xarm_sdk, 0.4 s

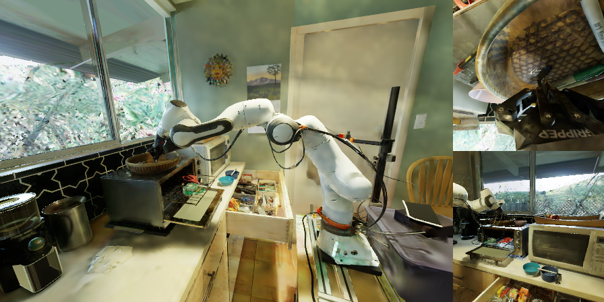R 863 112 297, 60 -12 -79, 20 98 0, 9. Camera 200 759 521, 36 -90 -23, -93 -36 -3
arm.set_servo_cartesian([863.2, 112.2, 297.1, 179.7, 38.1, 168.0])
arm.set_gripper_position(87)

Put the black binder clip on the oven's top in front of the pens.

arm.set_servo_cartesian([854.5, 110.5, 293.6, 180.0, 37.0, 168.2])
arm.set_gripper_position(1)
